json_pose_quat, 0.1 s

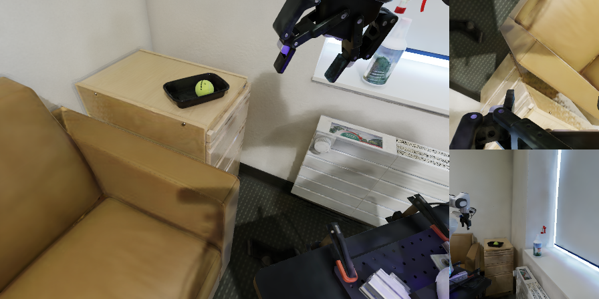R 328 200 324, 15 22 -96, 7 97 24, 89. Camera 59 421 483, 67 -26 -70, -32 -95 5
{"arm": {"position": [0.328, 0.200, 0.324], "rotation": [0.068, 0.044, 0.990, 0.116], "gripper": 0.089}}

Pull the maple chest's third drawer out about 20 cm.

{"arm": {"position": [0.358, 0.188, 0.288], "rotation": [0.070, 0.015, 0.994, 0.085]}}
